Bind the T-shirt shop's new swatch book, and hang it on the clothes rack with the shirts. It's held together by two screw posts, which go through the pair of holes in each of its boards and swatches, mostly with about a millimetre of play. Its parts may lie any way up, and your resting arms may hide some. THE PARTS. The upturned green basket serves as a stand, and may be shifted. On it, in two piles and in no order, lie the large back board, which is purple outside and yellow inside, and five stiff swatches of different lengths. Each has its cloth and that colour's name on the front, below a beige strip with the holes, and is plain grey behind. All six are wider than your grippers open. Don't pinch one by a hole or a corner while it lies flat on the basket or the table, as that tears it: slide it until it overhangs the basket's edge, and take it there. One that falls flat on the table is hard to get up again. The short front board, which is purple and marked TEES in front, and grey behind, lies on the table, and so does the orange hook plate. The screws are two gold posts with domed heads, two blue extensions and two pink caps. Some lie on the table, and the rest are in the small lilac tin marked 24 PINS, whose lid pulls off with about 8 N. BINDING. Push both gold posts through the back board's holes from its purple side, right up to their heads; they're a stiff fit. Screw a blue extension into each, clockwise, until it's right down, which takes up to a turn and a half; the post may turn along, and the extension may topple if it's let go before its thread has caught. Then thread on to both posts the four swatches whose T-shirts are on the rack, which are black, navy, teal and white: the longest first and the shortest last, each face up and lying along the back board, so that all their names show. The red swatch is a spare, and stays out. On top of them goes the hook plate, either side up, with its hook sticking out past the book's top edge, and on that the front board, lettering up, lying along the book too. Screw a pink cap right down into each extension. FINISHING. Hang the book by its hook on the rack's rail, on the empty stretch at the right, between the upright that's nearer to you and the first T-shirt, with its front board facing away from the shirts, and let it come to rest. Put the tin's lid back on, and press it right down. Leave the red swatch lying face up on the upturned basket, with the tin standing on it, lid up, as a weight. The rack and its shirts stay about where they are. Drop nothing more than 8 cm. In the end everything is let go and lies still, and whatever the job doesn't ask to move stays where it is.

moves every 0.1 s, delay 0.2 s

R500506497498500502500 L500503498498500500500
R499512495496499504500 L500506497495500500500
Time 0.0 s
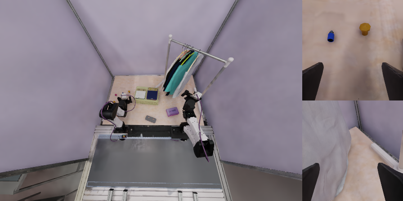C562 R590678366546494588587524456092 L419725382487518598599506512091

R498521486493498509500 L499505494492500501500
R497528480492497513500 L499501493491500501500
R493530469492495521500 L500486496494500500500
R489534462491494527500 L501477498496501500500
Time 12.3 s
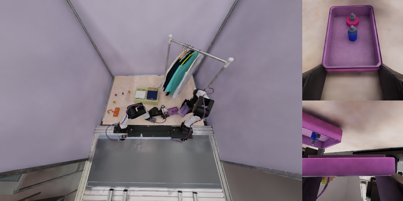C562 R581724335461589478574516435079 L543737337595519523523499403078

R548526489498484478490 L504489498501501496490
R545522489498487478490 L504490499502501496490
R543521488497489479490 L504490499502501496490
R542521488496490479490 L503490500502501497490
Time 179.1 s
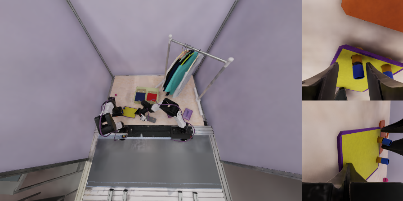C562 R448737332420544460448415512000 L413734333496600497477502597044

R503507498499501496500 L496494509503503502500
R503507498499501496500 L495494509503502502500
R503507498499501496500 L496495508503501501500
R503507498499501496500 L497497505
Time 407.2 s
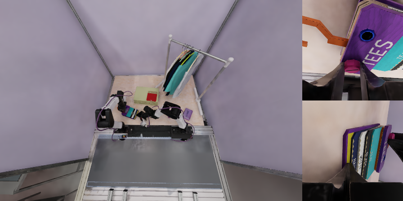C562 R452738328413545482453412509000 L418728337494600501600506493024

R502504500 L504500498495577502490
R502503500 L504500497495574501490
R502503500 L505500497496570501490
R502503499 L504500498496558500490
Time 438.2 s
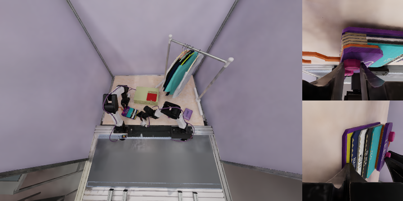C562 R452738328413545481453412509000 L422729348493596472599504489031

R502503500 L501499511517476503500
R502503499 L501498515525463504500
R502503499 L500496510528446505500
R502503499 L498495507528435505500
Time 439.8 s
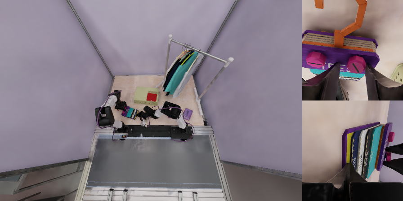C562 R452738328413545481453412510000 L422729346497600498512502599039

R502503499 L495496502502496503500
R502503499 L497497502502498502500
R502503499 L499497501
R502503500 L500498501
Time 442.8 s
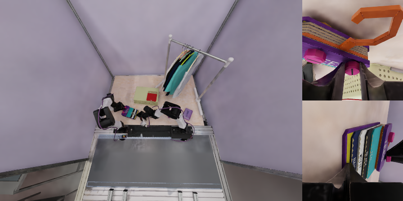C562 R452738328413545481453412510000 L419729347520598505463503593023

R502503499 L500499498497502516490
R502503499 L499498498497502517490
R502503499 L499498499497503517490
R502503499 L500498500497505516490
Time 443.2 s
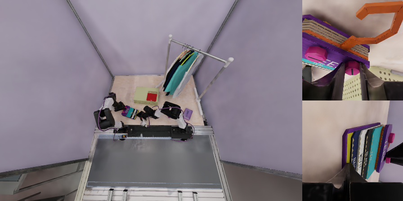C562 R452738328413545481453412510000 L420728347510599504464500593023

R502503499 L498499500497524513490
R502503499 L497499500496543509490
R502503499 L497499501495561506490
R502503500 L497499502494573506490
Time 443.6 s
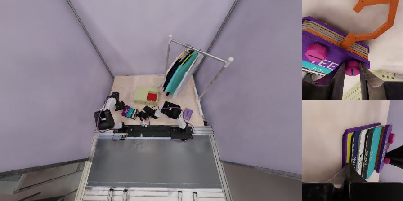C562 R452738328413545481453412510000 L421728348498600504473496596023

R502503500 L498499502494580506490
R502503500 L498499502494584506490
R502503499 L499499501494586506490
R502503499 L499500501493587506490
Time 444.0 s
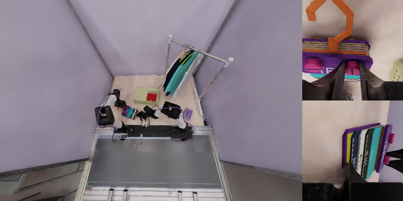C562 R452738328413545481453412510000 L421728349497600503533498594024

R502503499 L499500500493587506490
R502503499 L499500500493587506490
R502503499 L499500499493586506490
R502503499 L499500499493586506490
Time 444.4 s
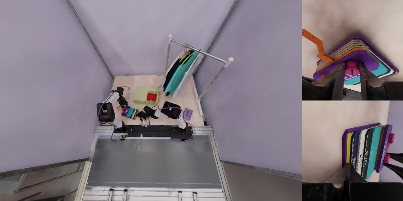C562 R452738328413545481453412510000 L422728351496600504590502543023

R502503499 L499499499492586506490
R502503499 L498500499492586506490
R502503499 L498500498492586506490
R502503500 L497501496493586506490
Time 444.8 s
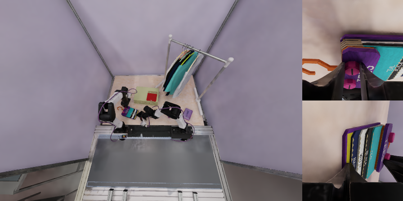C562 R452738328413545481453412510000 L424728351496600504594505466023

R502503500 L497500495494586506490
R502503500 L497500496495585505490
R502503499 L497500497496581505490
R502503499 L496500497496577506490
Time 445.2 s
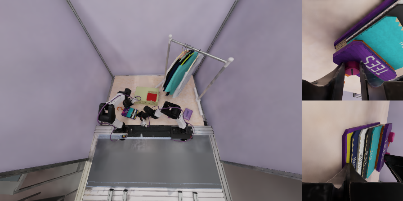C562 R452738328413545481453412510000 L425729349497600502542503409023

R502503499 L496500498497564505490
R502503499 L496499499497553506490
R502503499 L496499500498536505490
R502503499 L496499501498523505490
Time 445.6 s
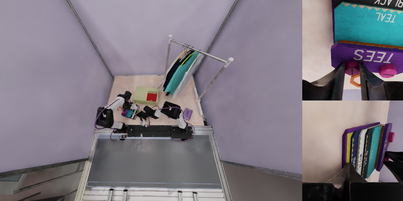C562 R452738328413545481453412510000 L425729347497600502478502403023

R502503499 L496500502499513504490
R502503500 L496500502499508504490
R502503499 L496500502500506504490
R502503500 L496500502500505504490
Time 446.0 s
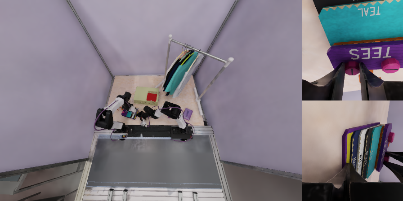C562 R452738328413545481453412510000 L425729347497600501458500409023

R502503499 L496500502500504504490
R502503500 L497500501500503503490
R502503499 L497500501
R502503499 L497500501
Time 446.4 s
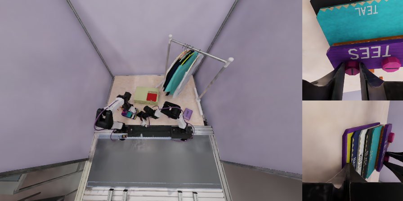C562 R452738328413545481453412510000 L425729347497600501454499411023

R502503499 L497500501
R502503499 L497500501
R502503499 L498500501
R502503499 L498500501
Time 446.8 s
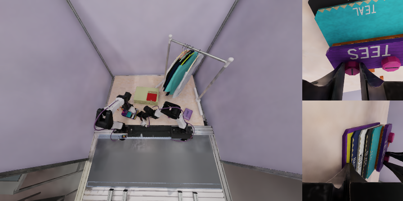C562 R452738328413545481453412510000 L425729347496600501453499412023

R502503500 L498500501
R502503500 L498500501
R502503499 L498500501
R502503499
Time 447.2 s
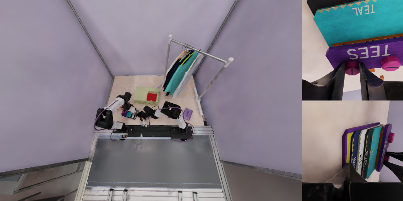C562 R452738328413545481453412510000 L425729347495600501452498412023

R502503499
R502503499
R502503499
R502503499 L500499500500499500519
R502503500 L501499500500499500519
R502503500 L501499501501487500517
R502503499 L505499500502475496500
R502503499 L507498501504458495500
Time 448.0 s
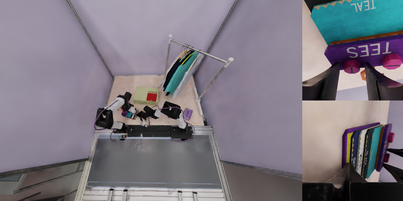C562 R452738328413545481453412510000 L423729348491600501453497412041

R502503499 L508498502504447494500
R502503500 L508498503505436494500
R502503499 L509497504506430493500
R502503499 L508497503507427493500
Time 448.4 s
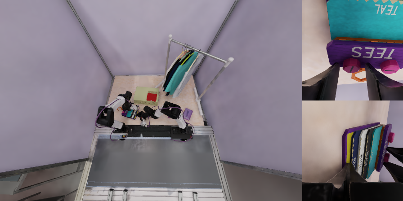C562 R452738328413545481453412510000 L422729348490599501487500401041

R502503499 L507497504507425492500
R502503499 L507497504507428492500
R502503499 L509497504507431492500
R502503499 L510497504506443492500
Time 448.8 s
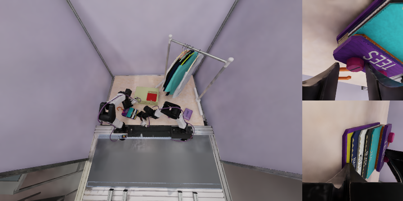C562 R452738328413545481453412510000 L421729349488599500550506414041

R502503500 L511498505506454492500
R502503500 L512498505505470492500
R502503499 L513498506504482492500
R502503499 L513498507504490492467
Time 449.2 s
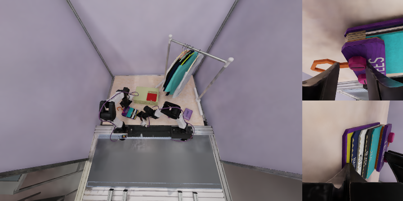C562 R452738328413545481453412510000 L420729349488599498587510451041

R502503499 L513498508504494492467
R502503500 L511498509504496493477
R502503499 L508497510504498495486
R502503499 L508497510504498495486
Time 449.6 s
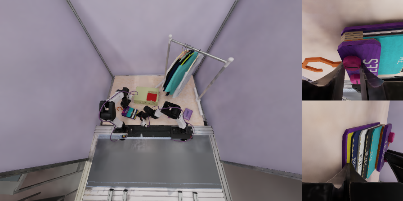C562 R452738328413545481453412510000 L421729348490599497591508460023

R502503499 L507497509504499496486
R502503499 L506497509503512496490
R502503499 L505498508502525497490
R502503499 L505498505500543498490
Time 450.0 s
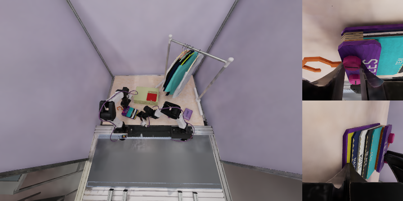C562 R452738328413545481453412510000 L421729348491600498592507462023

R502503500 L505498503499556500490
R502503499 L506498502498568501490
R502503499 L506499497497575501490
R502503499 L504499490495577502490
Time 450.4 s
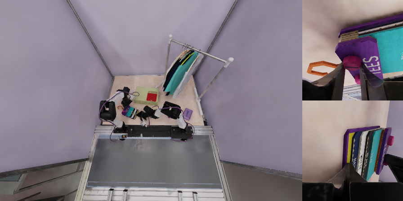C562 R452738328413545482453412510000 L422729351493600500575505434023

R502503499 L502499484493578503490
R502503499 L502500482492575503490
R502503499 L502501480492572503490
R502503499 L502502480492559503490
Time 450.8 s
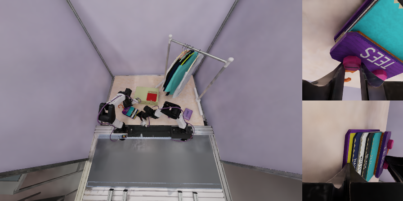C562 R452738328413545482453412510000 L423729353494600505518506402023

R502503499 L501502478491548503490
R502503499 L501501479491533502490
R502503499 L501500479492522502490
R502503499 L501501479492514502490
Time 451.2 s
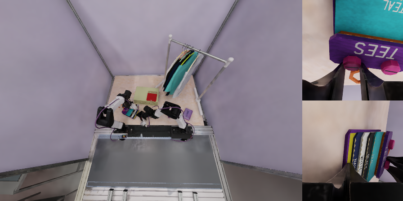C562 R452738328413545482453412510000 L424728353494600508468505405023

R502503499 L500501478493510501490
R502503499 L500502478493508501490
R502503499 L500502478493507501490
R502503499 L500503478493506501490
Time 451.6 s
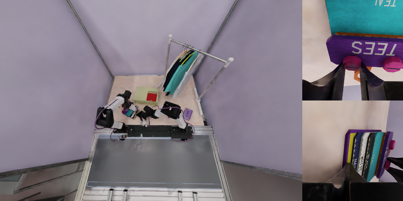C562 R452738328413545482453412510000 L424727353494600507458504409023

R502503499 L500503478493505501490
R502503499 L500503479493504501490
R502503499 L500504480492503501490
R502503499 L500505481491502501490
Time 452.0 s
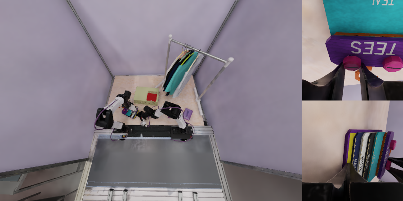C562 R452738328413545481453412510000 L424727353494599509456505411023

R502503499 L500505482492501500490
R502503500 L500505484492500500490
R502503500 L501505486494500499490
R502504501 L503503490495500498490
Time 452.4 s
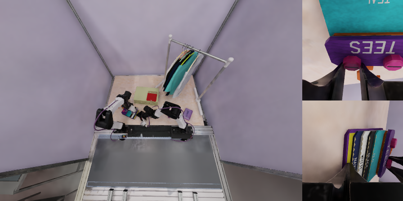C562 R452737328413545481453412510000 L423727351492599507454503411023

R502504501 L504503493497500498490
R502503502 L505502497498500497490
R502504502 L505502500
R502504502 L505501502500500497490
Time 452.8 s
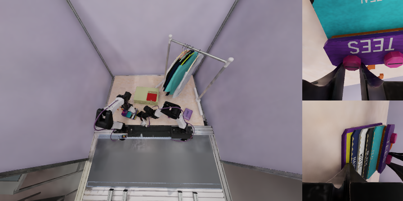C562 R452737327413544480453412510000 L422727348491600502454498411023

R502504502 L505501503501500497490
R502504502 L505501503501500497490
R502503502 L505501503501499497490
R502504502 L505501503501500497490
R502504502 L505501503
R502503502 L505501503
R502503502 L505501503
R502504502 L503503501
R502504502 L501505500
R502504502 L502505500501500497523
R502504502 L502503501501500497523
R502504502 L502501503501500498519
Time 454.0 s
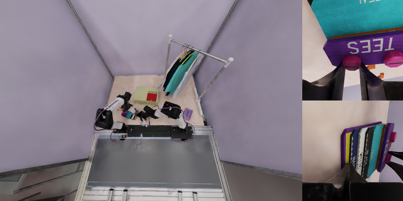C562 R452737327413545480453412510000 L422728347491600501453497412024

R502503502 L495498511505499502500
R502503502 L490498513506499505500
R502503502 L489498513506499506500
R502503502 L490498513506499506500
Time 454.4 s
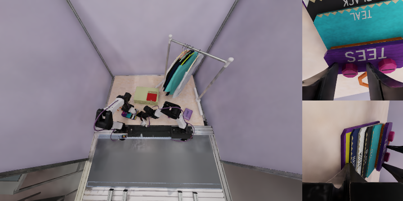C562 R452737327413545480453412510000 L426729344498600497453496412045

R502503502 L489494509504499506500
R502503502 L488490505502499506500
R502504502 L489482507503492506500
R502503502 L491474510505486505500
R504502501500502496500 L492472511506475505507
R507501499499502494500 L493475512508466505507
R504483500499502496500 L493483508506457505511
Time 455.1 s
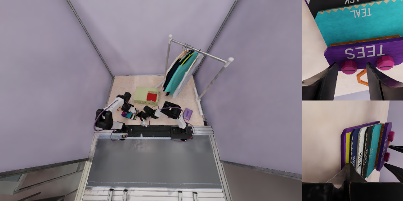C562 R452737327413545480453412510000 L426727344498600497458496409045

R502465501501502498500 L493488506505452505507
R504454501499504502540 L493490507505449505510
R504441501498506507540 L494490508506448505506
R515431503495515515540 L494489508507447505510
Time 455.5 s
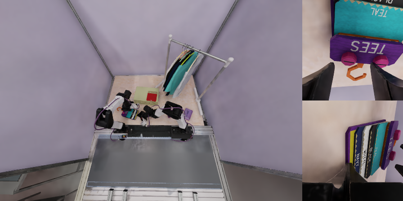C562 R456738327417552480445417514004 L426724345499600497492497400058

R532434503491524518540 L494490509507446505507
R540430506490531522540 L494490509508446505508
R543431508488536523536 L493490510508445505500
R546444508486538518515 L493491511508445505500
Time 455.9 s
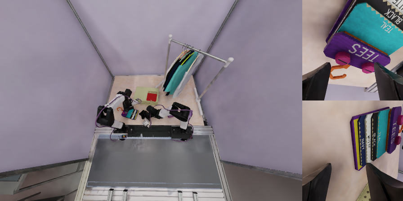C562 R468732325417554488445422531066 L427724344498600497537497407069

R545451507485538515508 L493491512508446505500
R543453509486538515500 L492491513507451505500
R540452511488538516500 L492491513507455505500
R537451512489539519500 L492491514507468505500
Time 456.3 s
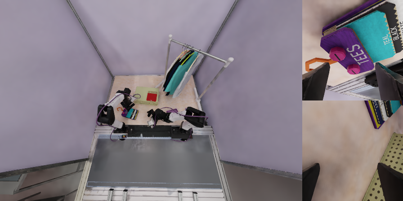C562 R490730324419558510460433562091 L427724343499600496576499435071

R537451512490540520500 L492492513507479505500
R539454512490541521500 L492492513506488506500
R541456512489543521500 L492492514506492506500
R547459512488546522500 L491492514506494506500
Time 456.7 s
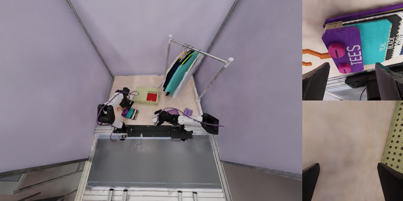C562 R509727324428562531487444582091 L427724343499600497591500458071

R553463510487549523500 L491492514506495506500
R558463511487553525500 L491493513505497505500
R561461514487556527500 L491496509504498505500
R552457517490554529500 L493498506502499504500
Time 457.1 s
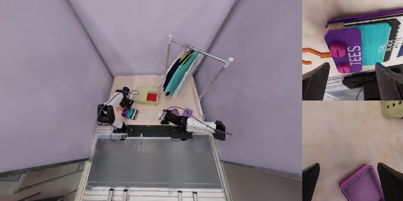C562 R530725324445567550528457586091 L427722344498600499592501462071

R542456518492549531500 L495500503
R529460517497540530500 L498500501
R520461519501534529500
R511462521506525526500
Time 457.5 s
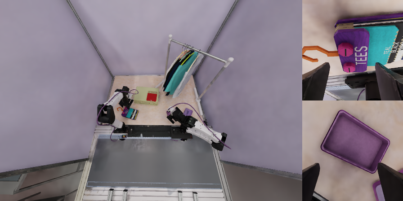C562 R554724325474574562576475560091 L425722346494600501593506463071

R507461526510520524500
R508460532513518521500
R510460537516517517500
R518462541516517512500
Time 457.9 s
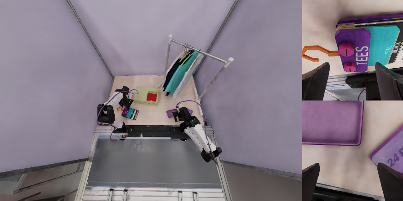C562 R568725322492582557597492525091 L425722346494600501593506463071

R527466544515519508500
R538470548513523505500
R548473553512526500500
R549478555510523496500
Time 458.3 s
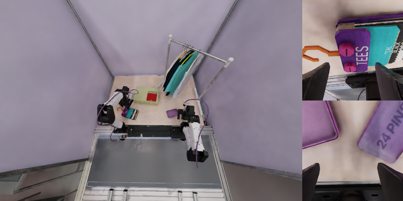C562 R577726320501588547599504489091 L425722346494600501593506463071

R551481558510521493500
R547482559512517490500
R546482558514514487500
R540481558518509486500
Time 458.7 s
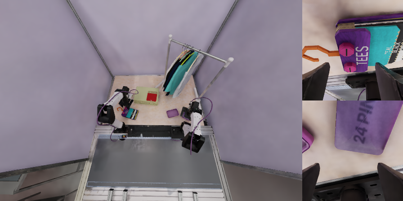C562 R585730319504597524592505461091 L425722346494600501593506463071

R536479556521506485500
R532477556524503486500
R529476555525501486500
R528476554526499487500
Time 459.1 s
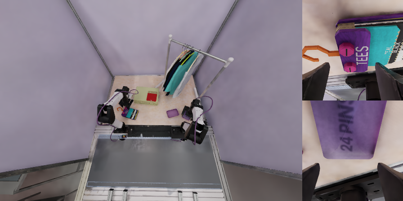C562 R589732320507599511587499451091 L425722346494600501593506463071

R527476554526499487500
R526476553526498487500
R525478551525498488500
R521483543521498489500
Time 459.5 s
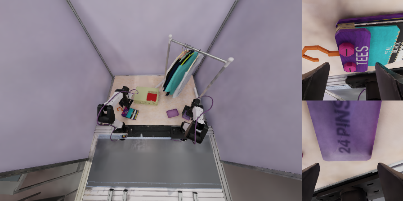C562 R590731322509599513586499449091 L425722346494600501593506463071

R517489534516498492500
R513493527512498494500
R511495522510499495500
R509495519509499496500
